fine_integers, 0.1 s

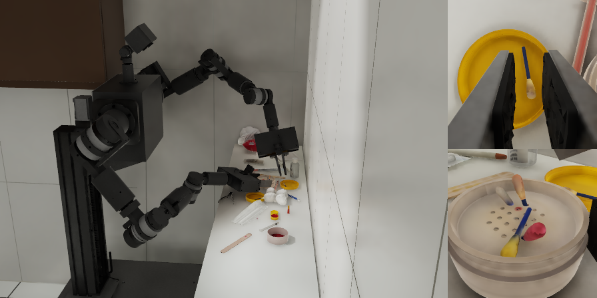R 486 10 25, 74 62 -26, 64 -77 0, 66. L 560 26 55, 23 -48 -85, -97 -11 -20, 11. Camera 526 -1776 800, -10 93 -34, 99 10 0
48569,954,2539,-20755,-7530,-15935,6607,56021,2565,5460,20704,-19482,7680,1148

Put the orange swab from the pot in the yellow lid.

48571,960,2555,-20751,-7531,-15937,5850,55442,2495,8692,20706,-19408,7836,1020
